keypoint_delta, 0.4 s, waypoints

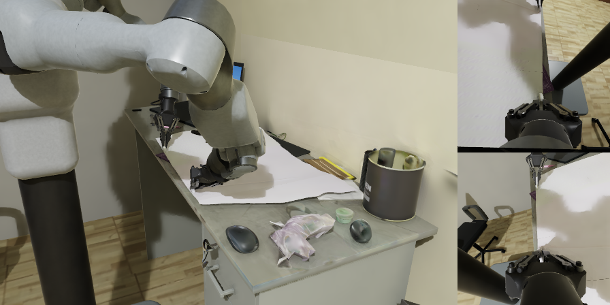R -101 496 986, -44 65 62, 90 26 35, 9. L -229 502 1317, -4 83 -55, -91 -26 -33, 9. Camera 516, 0 37 93, 100 1 0

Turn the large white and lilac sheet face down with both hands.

R500454501520507507505499501 L497452498525510512510502506
